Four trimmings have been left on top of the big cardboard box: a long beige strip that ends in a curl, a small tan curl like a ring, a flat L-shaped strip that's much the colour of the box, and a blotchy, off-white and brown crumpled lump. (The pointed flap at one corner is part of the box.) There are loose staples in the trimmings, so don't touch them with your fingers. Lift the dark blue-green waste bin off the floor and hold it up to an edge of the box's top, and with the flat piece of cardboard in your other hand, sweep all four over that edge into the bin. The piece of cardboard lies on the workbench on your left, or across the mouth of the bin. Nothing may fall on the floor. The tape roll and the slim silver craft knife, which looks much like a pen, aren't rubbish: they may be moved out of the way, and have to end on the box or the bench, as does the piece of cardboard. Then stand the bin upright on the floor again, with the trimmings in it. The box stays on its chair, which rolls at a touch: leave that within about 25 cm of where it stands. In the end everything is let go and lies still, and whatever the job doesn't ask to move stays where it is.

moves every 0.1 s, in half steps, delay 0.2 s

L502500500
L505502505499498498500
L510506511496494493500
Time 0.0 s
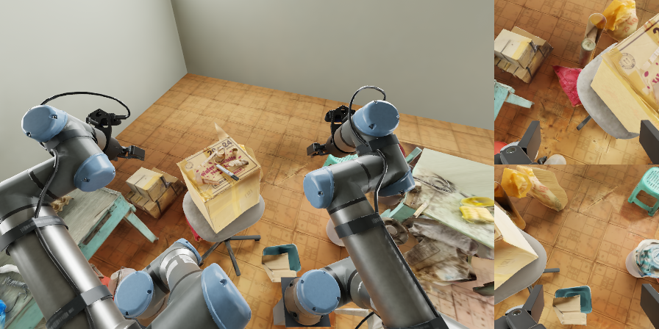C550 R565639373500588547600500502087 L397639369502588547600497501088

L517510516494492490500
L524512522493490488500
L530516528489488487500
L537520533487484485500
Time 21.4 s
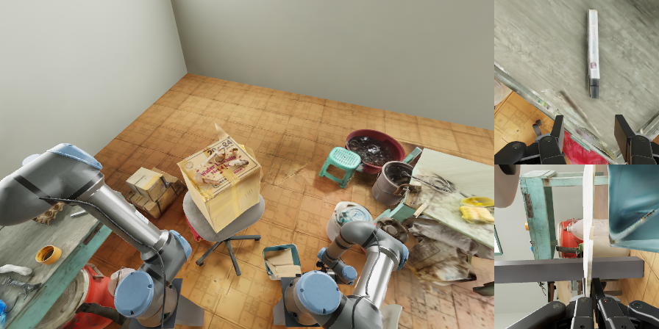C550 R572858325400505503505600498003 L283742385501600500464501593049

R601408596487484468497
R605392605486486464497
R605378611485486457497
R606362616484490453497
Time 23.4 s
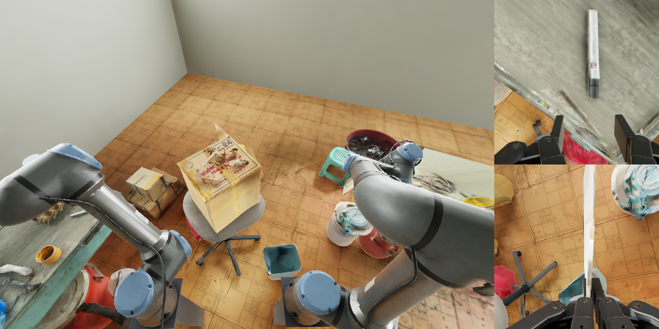C550 R631711393489596524578523442003 L283742385501600500464501593049

R493394484523528489497
R495416485518522492497
R495440486516516493497
R497464493509510496497
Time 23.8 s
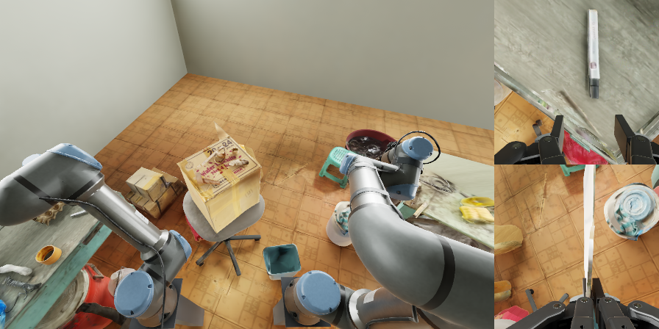C550 R630689391504592539568526432003 L283742385501600500464501593049

R499486498
R500496500
hold
hold
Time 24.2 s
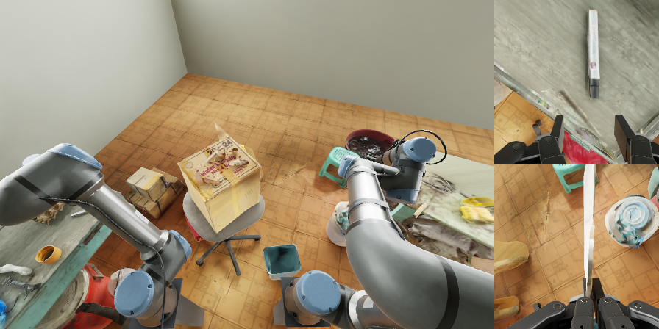C550 R629682390509589544565529429003 L283742385501600500464501593049

hold
R495498503
R482494514501500502497
R463486528504502507497
R440476545510504511497
R416468558511506515497
R396460568512506517497
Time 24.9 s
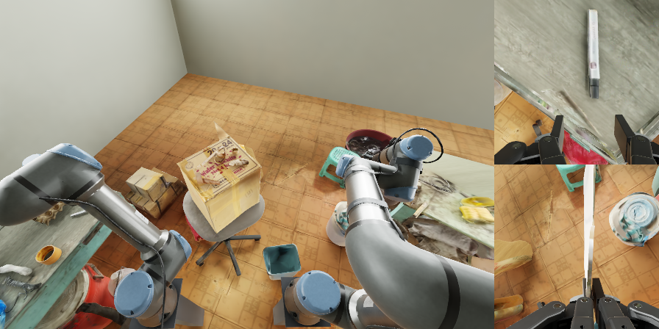C550 R625681393507589545563531429003 L283742385501600500464501593049

R374456571511506523497
R355448573514506526497
R337444570513506530497
R321440562513506534497
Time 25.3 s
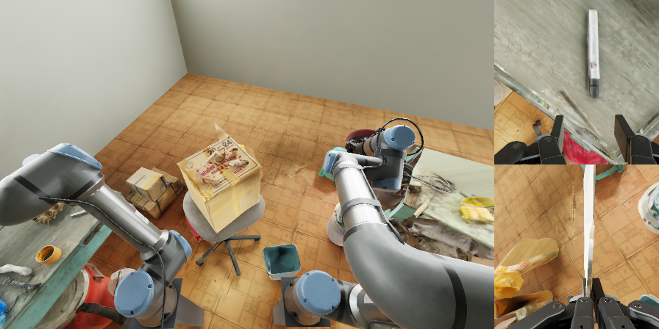C550 R606674404498586551556543429003 L283742385501600500464501593049

R307436553508506537497
R295432540507506541497
R288428528504504542497
R282428510502502546497
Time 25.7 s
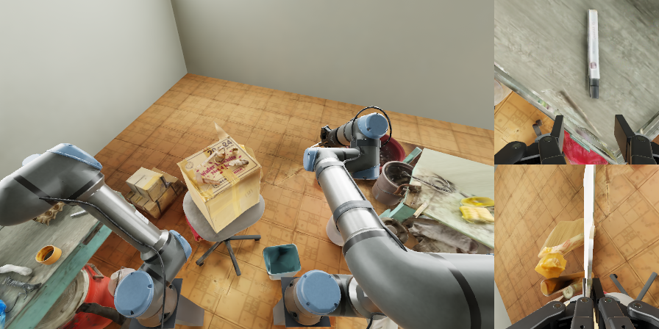C550 R573664415483580557542558431003 L283742385501600500464501593049

R282426494495500546497
R284426476491500545497
R291426461489500545497
R299428446486498544497
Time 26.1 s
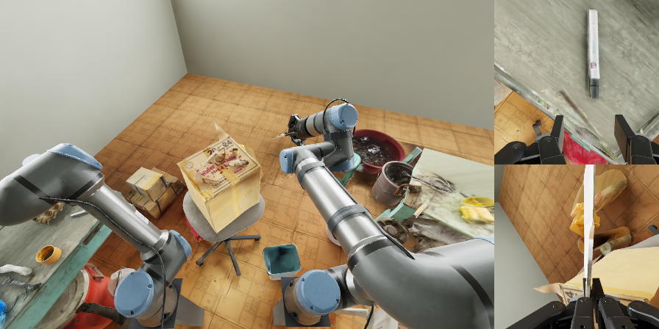C550 R534651416462573557523567430003 L283742385501600500464501593049

R314432435484496541497
R330434429481494539497
R346438422480494534497
R364442423478494532497
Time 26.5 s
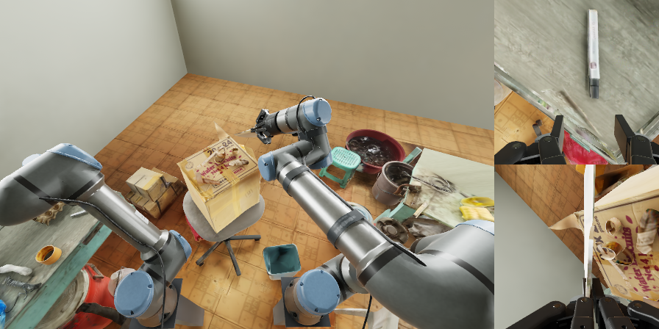C550 R499639406443565550507564424003 L283742385501600500464501593049

R384450425481494526497
R405458432482496523497
R426464441486496517497
R445472456489496514497
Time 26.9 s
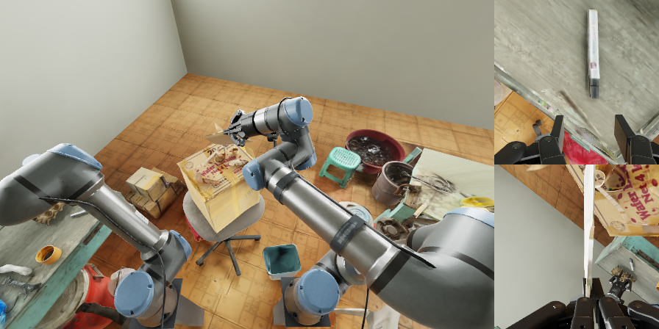C550 R475630393430559540498554416003 L283742385501600500464501593049

R467482474494498509497
R484492488
R497498497
hold
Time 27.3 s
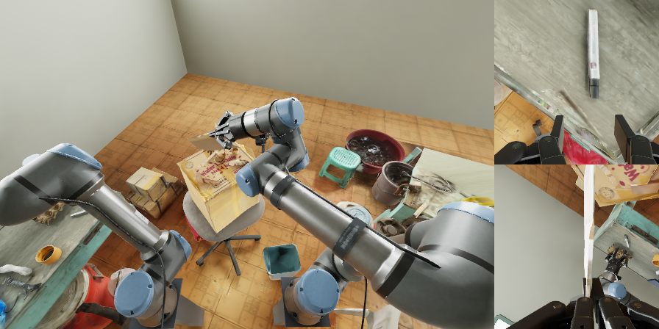C550 R466626386425556535496549413003 L283742385501600500464501593049

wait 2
L510488511502502500500
L542452539506504499500
L591400577515510497500
L649348609522514495500
L703308624527520490500
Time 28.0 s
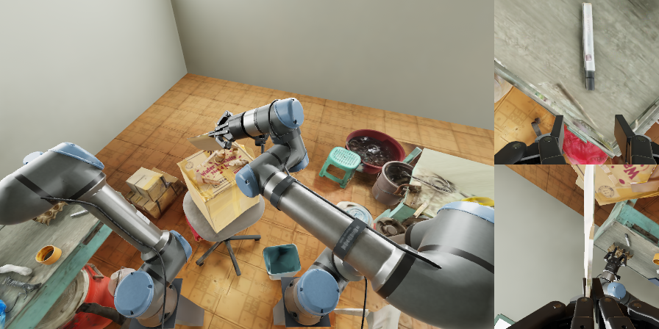C550 R466625385425556535496548413003 L287737389501600502466499594049

L649366583518514492500
L679348575521518491500
L733324567526522488500
L710340558523520489500
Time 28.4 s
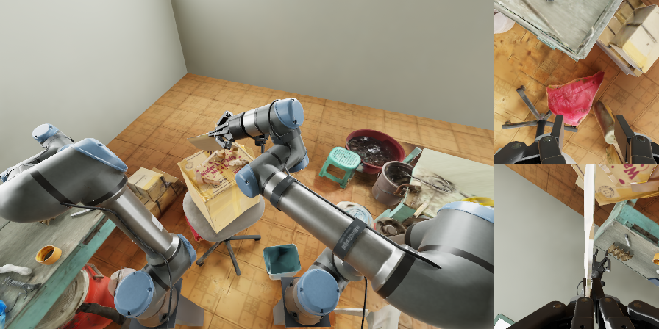C550 R466625385425556535496548413003 L316709407507599515475487596049

L729340532524520487500
L766328505525522483500
L742346502522520485500
L737358472521522482500
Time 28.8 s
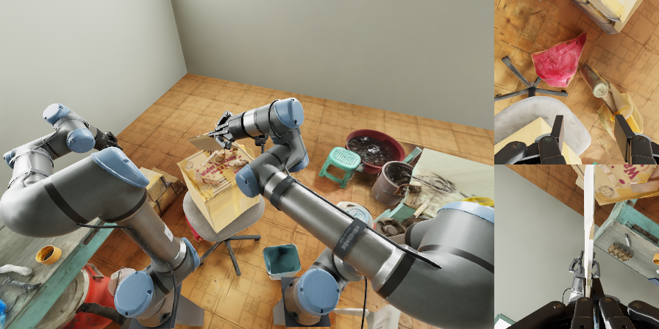C550 R466625385425556535496548413003 L356680416517595528486474596049

L750360442519524480500
L724374446518522484500
L696394429516518483500
L690404411514520483500
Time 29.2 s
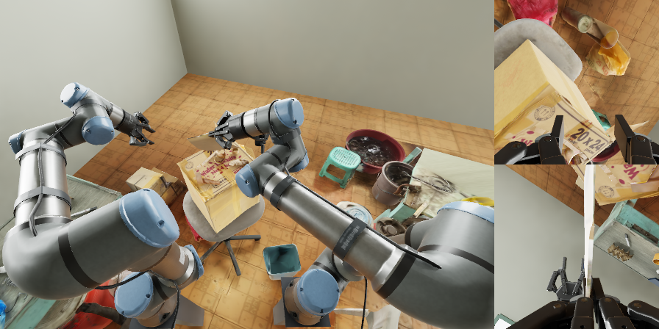C550 R466625385425556535496548413003 L404651410533587537496462592049

L669412419512518484500
L631434426509514488500
L602452434507512487500
L603450430507512489500
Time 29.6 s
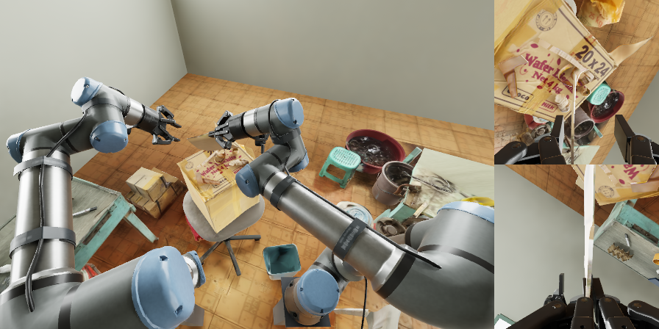C550 R466625385425556535496548413003 L434635397545580540502455589049

L542480469503506495500
L510496494
hold
hold
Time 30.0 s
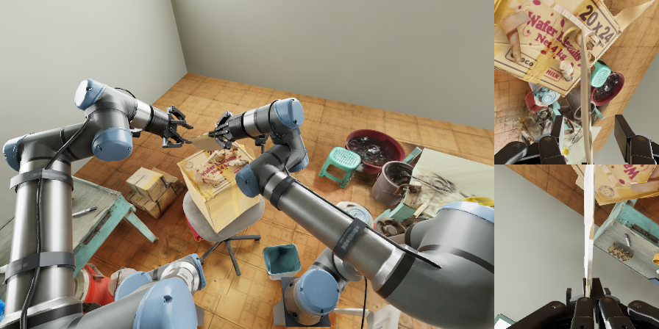C550 R466625385425556535496548413003 L448628388551576540505452587049

hold
L505510505500500500482
L512518509498500500482
L516524512498500500483
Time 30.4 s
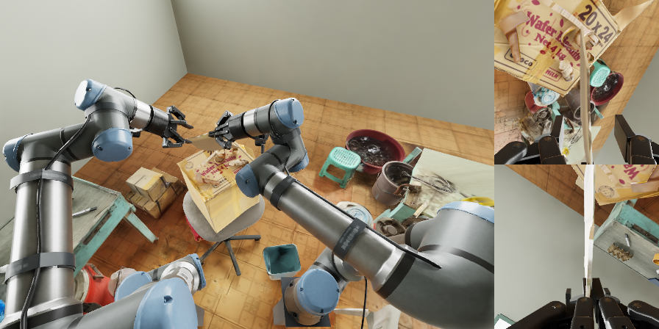C550 R466625385425556535496548413003 L448628388551576540505451587048

L514522511
L512520511
L510518509
L508514508
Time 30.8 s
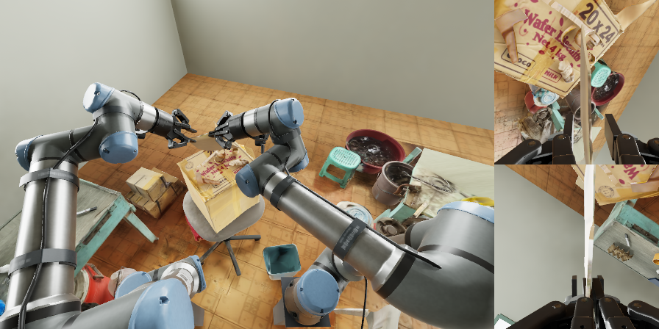C550 R466625385425556535496548413003 L450632390551576540504452587031

L507514506
L508512508
L509514506
L507512506
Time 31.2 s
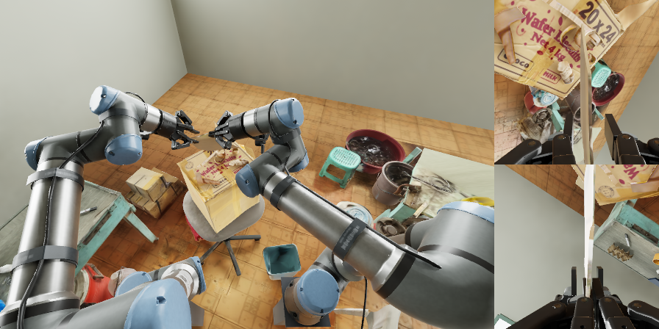C550 R466625385425556535496548413003 L452634391551576540504452587031

L505512505
L505508505
L505508505
L505508503
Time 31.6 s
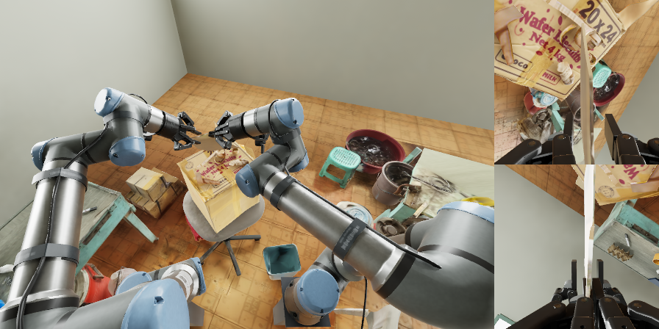C550 R466625385425556535496548413003 L453636392551576540504452587031

L503508503
L503508503
L503506503
L503506503
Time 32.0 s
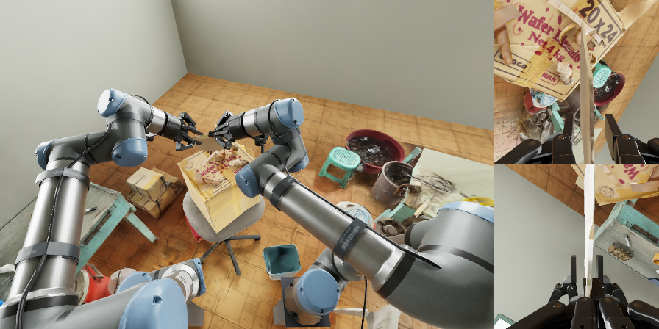C550 R466625385425556535496548413003 L454637393551576540504452587031

L503506503
L503506503
L503506503
L501506502
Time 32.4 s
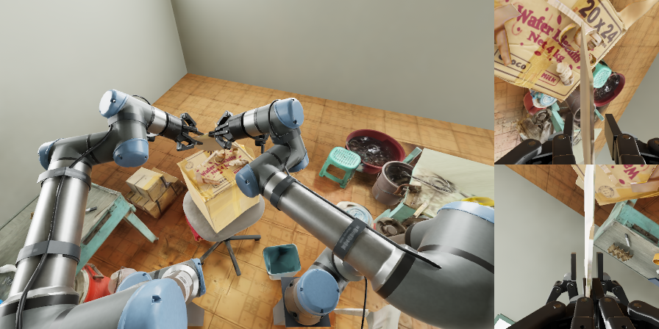C550 R466625385425556535496548413003 L454638393551576540504452587031

L501506502
L503506503
L503506503
L503506503
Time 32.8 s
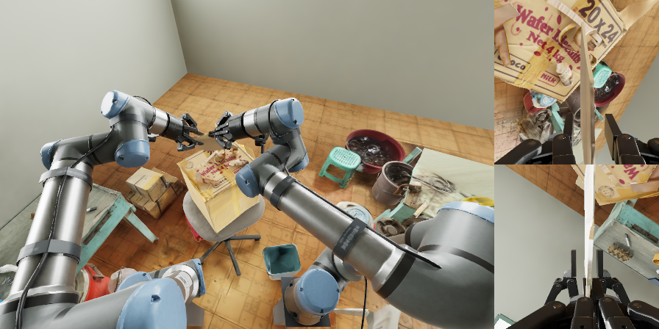C550 R466625385425556535496548413003 L455639394551576540504452587031

L501504502
L501504502500500500470
L500502500500500500470
L500502500500500500471
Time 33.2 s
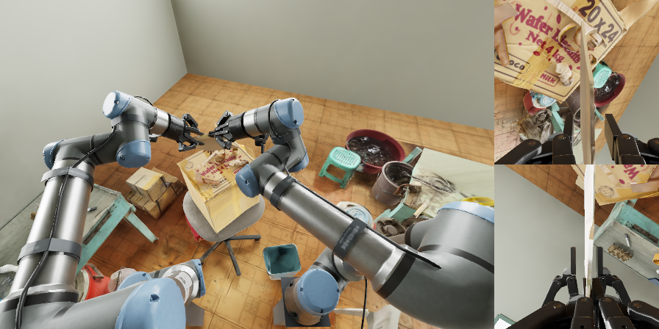C550 R466625385425556535496548413003 L455639394551576540504452587030

L500500500500500500488
hold
hold
hold
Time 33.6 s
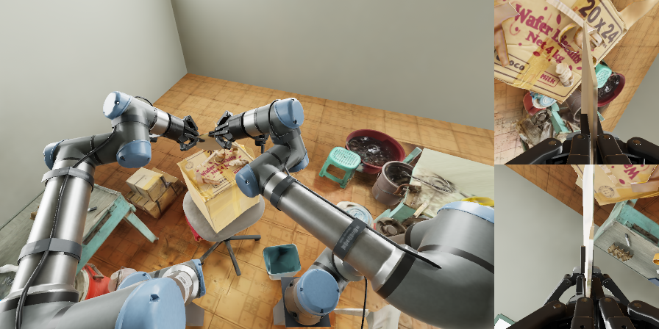C550 R466625385425556535496549413003 L455640394551576540504452587004

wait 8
R500500500500500500540
R500500500500500500540
R500500500500500500540
R500498500500500500537
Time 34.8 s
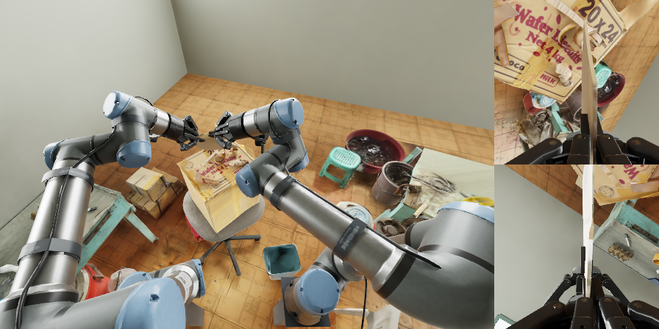C550 R466626385425556535496548413009 L455640394551576540504452587004

R500498500500500500524
R500498500500500500511
hold
hold
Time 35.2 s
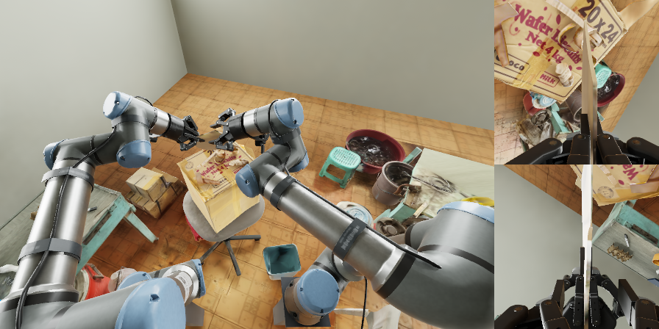C550 R466626385425556535496548413052 L455640394551576540504452587004

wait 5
R514488493500500500518
R528476488500500500518
R553454476500500500517
R567444471500500500505
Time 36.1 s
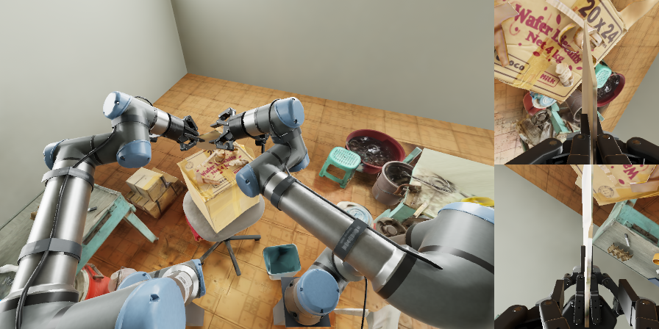C550 R467624385425556535496548413059 L455640394551576540504452587004

R578434465
R576434465
R565444470
R549458477
